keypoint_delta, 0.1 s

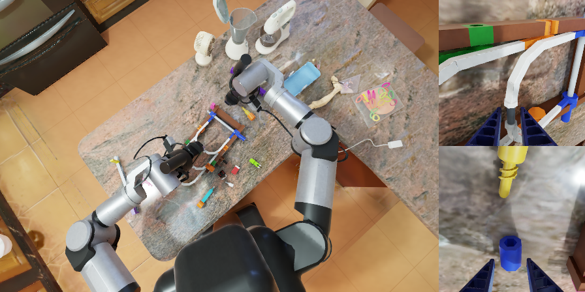R 50 936 375, -14 98 10, -61 0 -80, 33. L -70 905 142, 34 84 43, 52 -55 65, 21. Camera 960, 0 99 17, 100 0 0

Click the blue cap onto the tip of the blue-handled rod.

R499507500503500504498500497 L500500500503497503498502497
